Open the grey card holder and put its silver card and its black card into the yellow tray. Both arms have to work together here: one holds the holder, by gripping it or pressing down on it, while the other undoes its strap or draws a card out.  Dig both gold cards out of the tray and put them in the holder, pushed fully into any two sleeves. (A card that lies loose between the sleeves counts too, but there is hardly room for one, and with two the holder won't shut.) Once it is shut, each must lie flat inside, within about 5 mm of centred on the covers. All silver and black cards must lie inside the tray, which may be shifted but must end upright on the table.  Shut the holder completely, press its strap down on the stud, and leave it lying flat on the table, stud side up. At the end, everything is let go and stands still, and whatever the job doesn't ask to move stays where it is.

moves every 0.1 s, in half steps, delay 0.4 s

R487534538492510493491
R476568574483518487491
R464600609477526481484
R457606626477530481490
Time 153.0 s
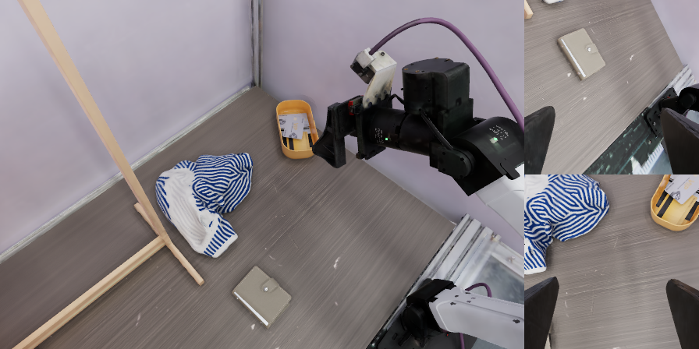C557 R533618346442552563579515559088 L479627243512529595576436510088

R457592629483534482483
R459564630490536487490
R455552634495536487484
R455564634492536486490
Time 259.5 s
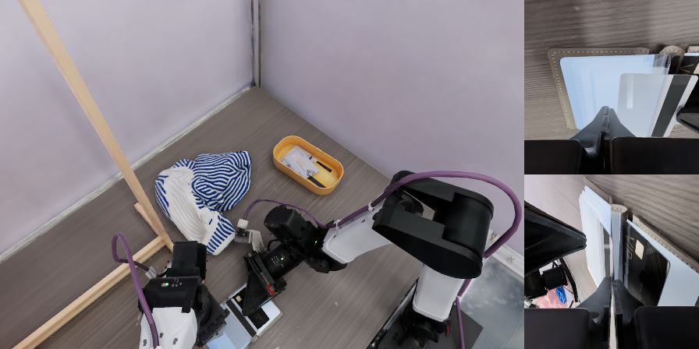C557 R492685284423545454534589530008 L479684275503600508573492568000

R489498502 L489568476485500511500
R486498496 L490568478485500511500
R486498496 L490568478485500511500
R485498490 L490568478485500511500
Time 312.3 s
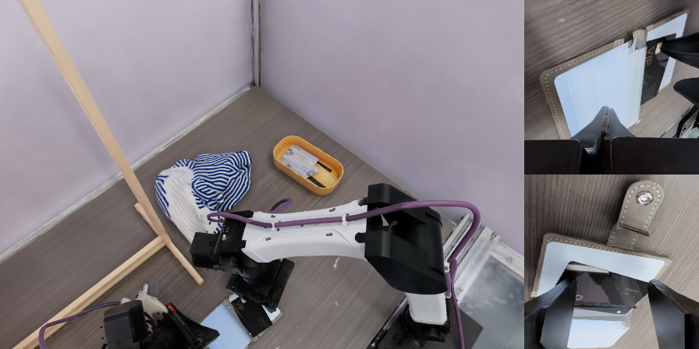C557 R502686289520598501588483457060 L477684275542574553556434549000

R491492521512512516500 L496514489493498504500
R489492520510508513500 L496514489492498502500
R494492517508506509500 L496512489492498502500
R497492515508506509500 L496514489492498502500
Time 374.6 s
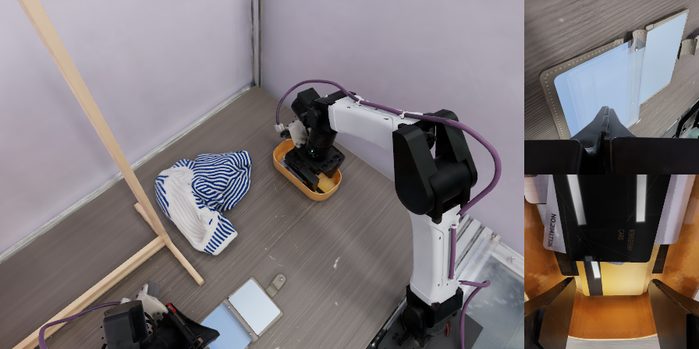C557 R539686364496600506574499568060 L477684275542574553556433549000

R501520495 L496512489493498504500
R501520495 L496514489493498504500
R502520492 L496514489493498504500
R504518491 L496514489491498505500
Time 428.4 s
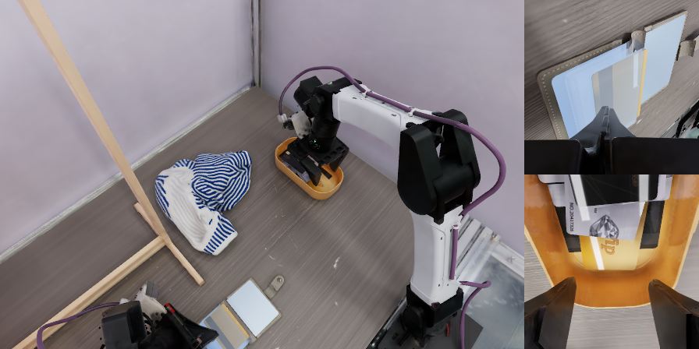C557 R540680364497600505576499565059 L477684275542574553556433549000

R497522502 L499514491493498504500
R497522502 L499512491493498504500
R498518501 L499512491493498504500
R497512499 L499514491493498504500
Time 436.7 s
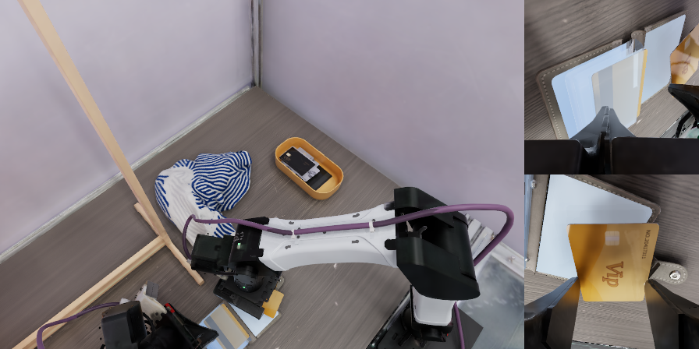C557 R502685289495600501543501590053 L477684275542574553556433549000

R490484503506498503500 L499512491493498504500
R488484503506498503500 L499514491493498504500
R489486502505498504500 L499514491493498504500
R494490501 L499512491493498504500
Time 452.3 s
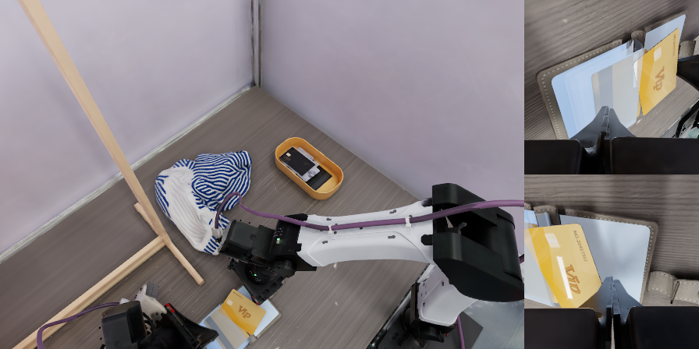C557 R498685290468595497570526566000 L477684275542574553556433549000

R500500496 L499514491493498504500
R500500496 L499512491493498504500
L499512491493498504500
L499514491493498504500
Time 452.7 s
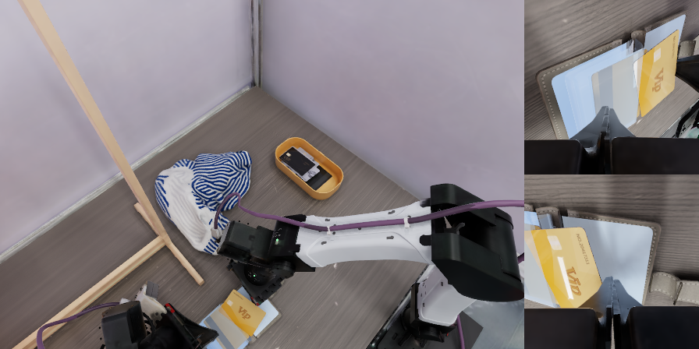C557 R497685290468595497571526566000 L477684275542574553556433549000

L499512491493498504500
L499512491493498504500
R497500499 L499514491493498504500
R494500501 L499514491493498504500
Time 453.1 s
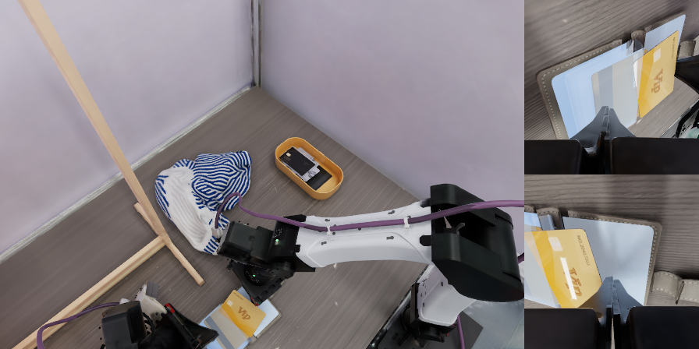C557 R497685290468595497572526564000 L477684275542574553556433549000

R490500503 L499514491493498504500
R489500504 L499512491493498504500
R490500506 L499512491493498504500
R490500506 L499514491493498504500
R493500504 L499512491493498504500
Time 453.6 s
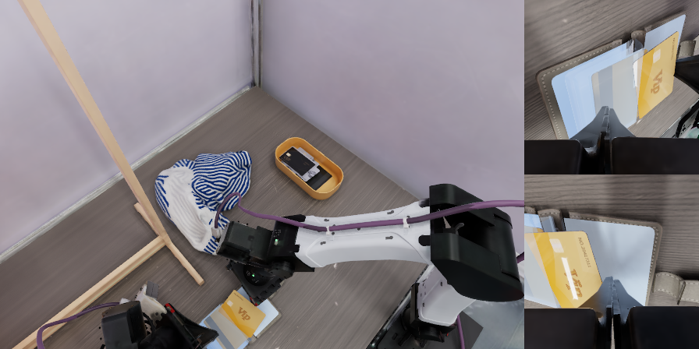C557 R496685290468595497572527564000 L477684275542574553556433549000

R498500504 L499512491493498504500
L499514491493498504500
L499512491493498504500
L499512491493498504500
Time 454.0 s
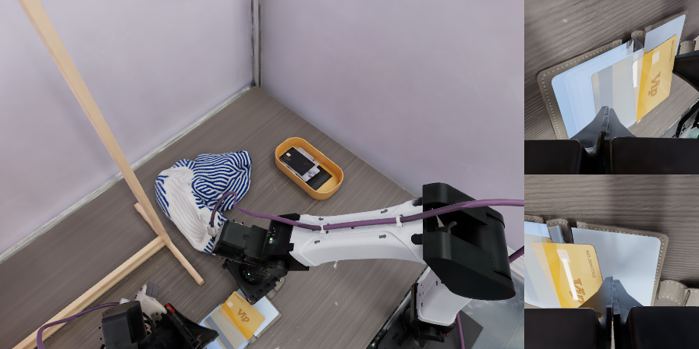C557 R495685290468595497572526564000 L477684275542574553556433549000

L499514491493498504500
L499514491493498504500
L499514491493498504500
R518500503502498496500 L499512491493498504500
R536502502506498494500 L499514491493498504500
R557502483510498490500 L499514491493498504500
R576502463513498486500 L499512491493498504500
R587498447516500484500 L499514491493498504500
R581496444516500484500 L499514491493498504500
R564500463515504487500 L499512491493498504500
R544504472517508481500 L499514491493498504500
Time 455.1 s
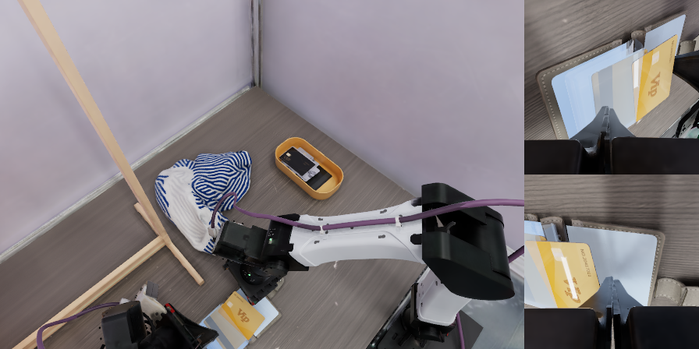C557 R497686289470595498572524565000 L477684275542574553556433549000

R527508475519508480500 L499514491493498504500
R520506482517508481500 L499512491493498504500
R506506487514508485500 L499514491493498504500
R501506497514508488500 L499514491493498504500
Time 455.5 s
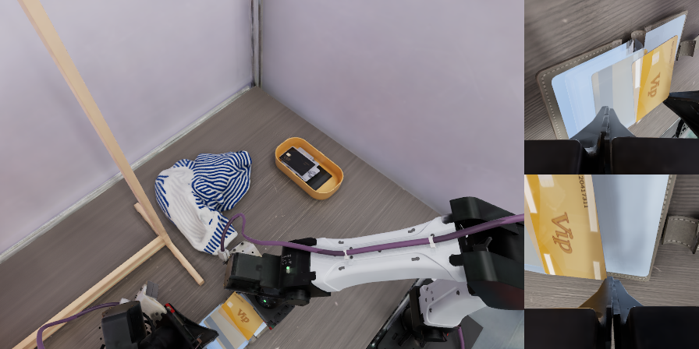C557 R505685280474597502570517569000 L477684275542574553556433549000

R499506498514508488500 L499514491493498504500
R503504498511506491500 L499512491493498504500
R504504500511504491500 L499512491493498504500
R505504501511504491500 L499512491493498504500
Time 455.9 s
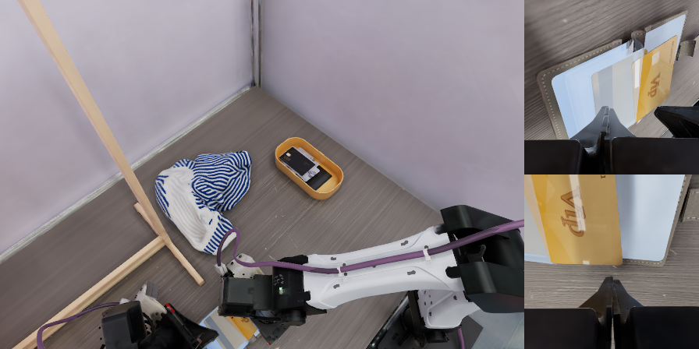C557 R505685276481598507572509569000 L477684275542574553556433549000

R502504499511504491500 L498514489493498504500
R501504497511504491500 L499514491493498504500
R504504500509504492500 L499512491493498504500
R509502504509504492500 L499514491493498504500
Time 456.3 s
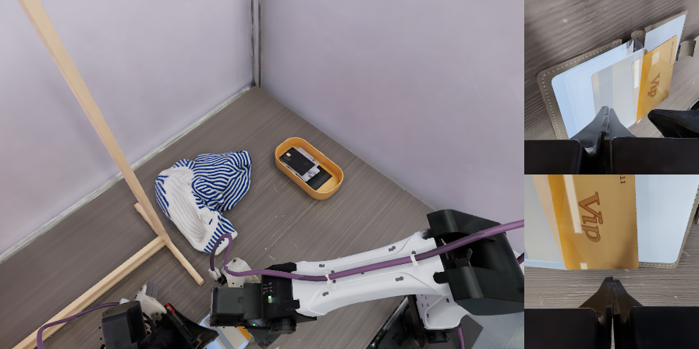C557 R503685274483598510573506568000 L477684275542574553556433549000

R514504508508504493500 L499512491493498504500
R515504510508504493500 L499512491493498504500
R514504508506502494500 L499512491493498504500
R514504508506502494500 L499512491493498504500
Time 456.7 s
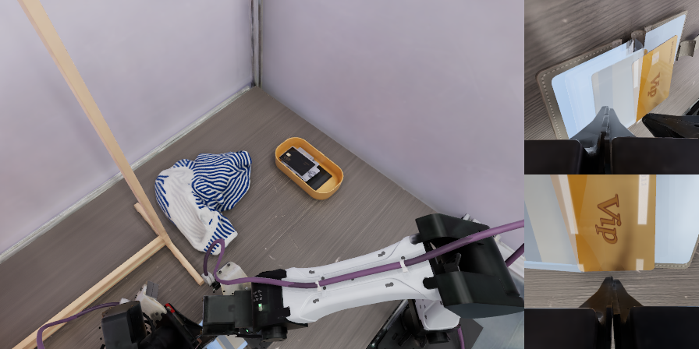C557 R501685273484598511573504568000 L477684275542574553556433549000

R511504507507502496500 L499514491493498504500
R510504506505502497500 L499514491493498504500
R506502503 L499512491493498504500
R505502501 L499514491493498504500
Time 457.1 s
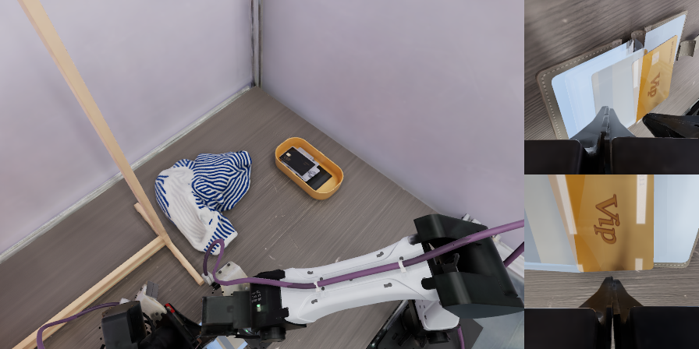C557 R501685273485598512573503568000 L477684275542574553556433549000

R504502500 L499514491493498504500
R504502500 L499514491493498504500
R503502498 L499512491493498504500
R503502498 L499512491493498504500
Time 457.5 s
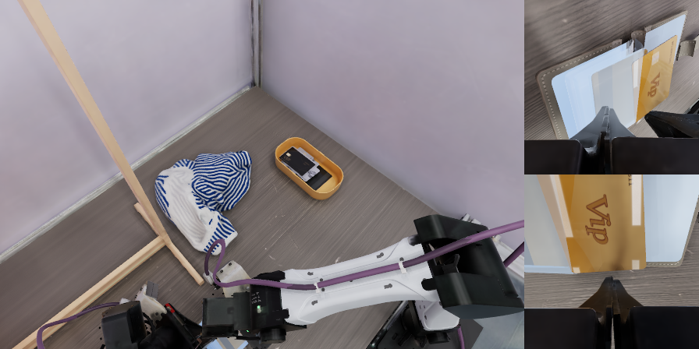C557 R502685274486598515574500567000 L477684275542574553556433549000

R503502498 L499514491493498504500
R503502498 L499512491493498504500
R504502500 L499514491491498505500
R503502501 L499512491493498504500
L499512491493498504500
L499512491493498504500
L499514491493498504500
R497500502 L499514491493498504500
R491500505 L499514491493498504500
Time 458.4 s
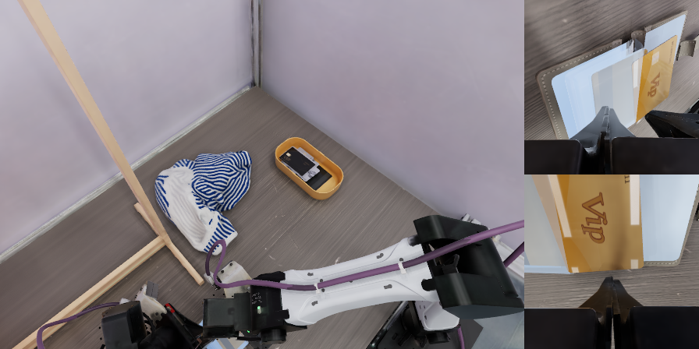C557 R503685274487598515574499567000 L477684275542574553556433549000

R488500507 L499514491493498504500
R484500509 L499514491493498504500
R479498508 L499512491493498504500
R475496510 L498514489493498504500
R473492509 L499514491493498504500
R475488510 L499514491493498504500
R481490507 L499514491493498504500
R482490506 L499512491493498504500
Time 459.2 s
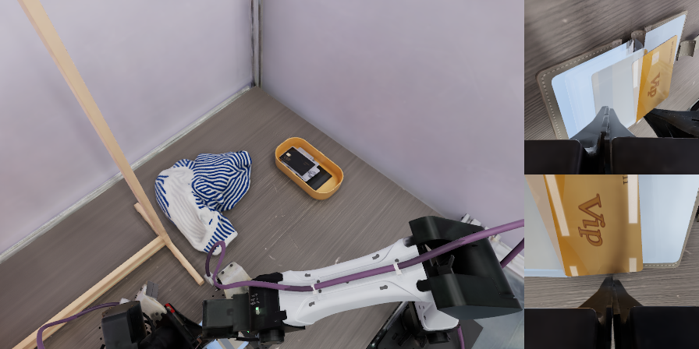C557 R503687274488598515574498567000 L477684275542574553556433549000

R483490507 L499514491493498504500
R483490507 L499514491493498504500
R485492506 L499512491493498504500
R492496502 L499512491493498504500
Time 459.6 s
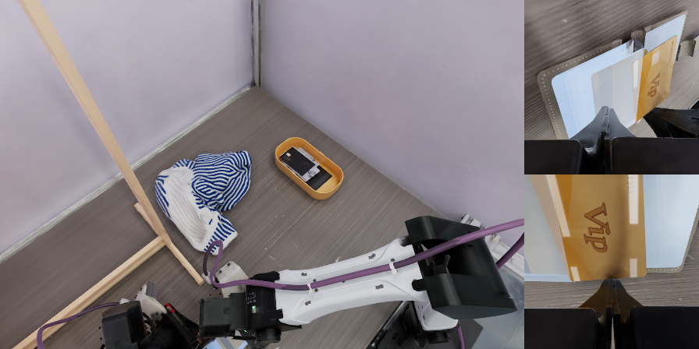C557 R502687274488598515574498567000 L477684275542574553556433549000

R494498501 L499512491493498504500
R496500500 L499514491493498504500
L499514491493498504500
L499512491493498504500
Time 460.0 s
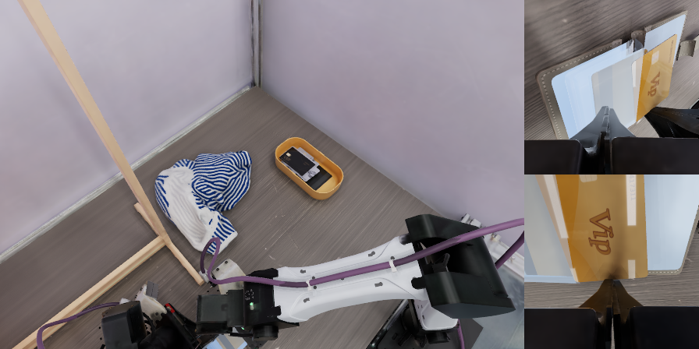C557 R500685275488598515574499567000 L477684275542574553556433549000

L499512491493498504500
R495500503 L499514491493498504500
R493500504 L499514491493498504500
R490500506 L499514491493498504500
R488500507 L499514491493498504500
R490500506 L499512491493498504500
R491500505 L499512491493498504500
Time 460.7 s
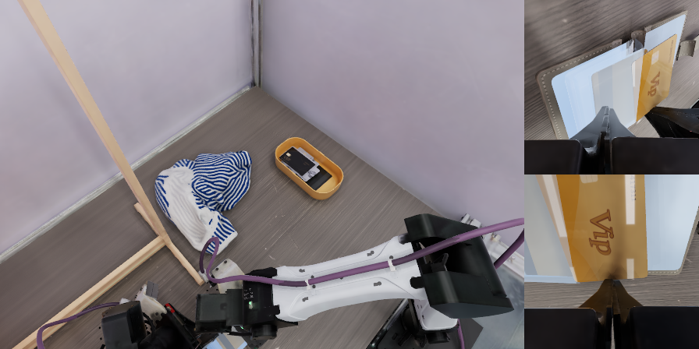C557 R500685275488598515574499568000 L477684275542574553556433549000

R493500504 L499512491493498504500
R493500504 L499512491493498504500
R493500504 L498514489491498505500
R493500504 L499514491493498504500
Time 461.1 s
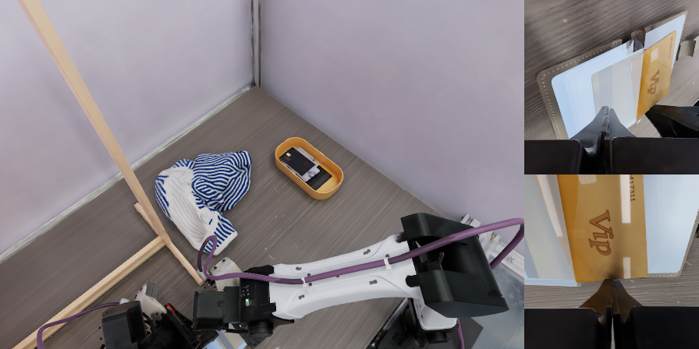C557 R500685276489598514574499568000 L477684275542574553556433549000

R492500502 L499514491493498504500
R492500502 L499514491493498504500
R494500501 L498514489493498504500
R494500501 L499514491493498504500
R496500500 L499514491493498504500
R496500500 L499512491493498504500
R496500500 L499514491493498504500
R496500500 L499514491493498504500
R496500500 L499514491493498504500
R496500500 L499514491493498504500
R497500502 L499512491493498504500
R497500502 L499514491493498504500
R496500500 L499512491493498504500
R496500500 L499514491491498505500
R497500502 L499512491493498504500
R497500502 L499512491493498504500
R497500502 L499514491493498504500
L499512491493498504500
L499512491493498504500
R508500493 L499512491493498504500
R521500488 L499514491493498504500
R536500498498500504500 L499514491493498504500
R548498511493500508500 L499514491493498504500
R556494530490500510500 L498514489491498505500
R562492540484500509500 L498514489491498505500
R539492547478498510500 L498514489491498505500
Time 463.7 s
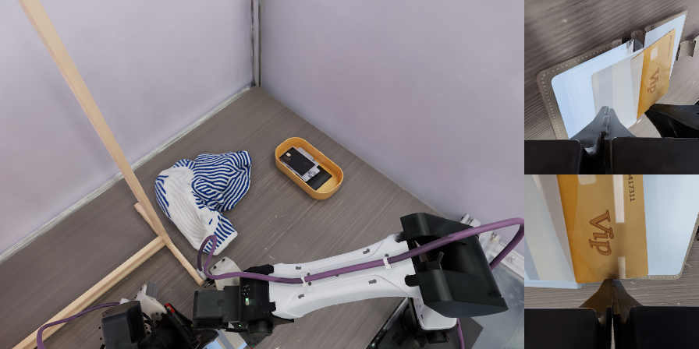C557 R500686276487598514574500568000 L477684275542574553556433549000

R520496539474494511500 L499514491493498504500
R512498516476488507500 L499512491493498504500
R501498502476486507500 L499514491491498505500
R497498490478486506500 L498514489491498505500
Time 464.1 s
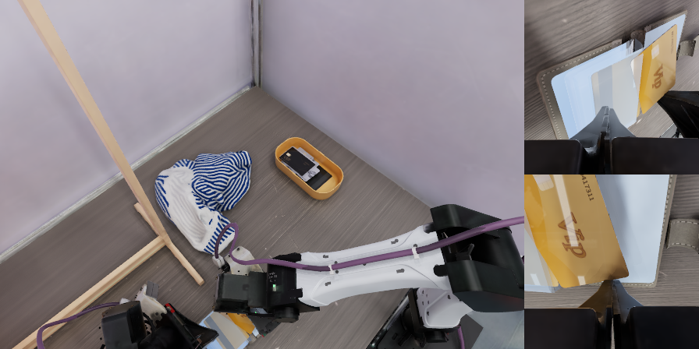C557 R504686284477596514576509564000 L477684275542574553556433549000

R500500488478488501500 L498514489491498505500
R506502490478490499500 L498514489491498505500
R510504485479490496500 L498514489491498505500
R508502477481490495500 L498514489491498505500
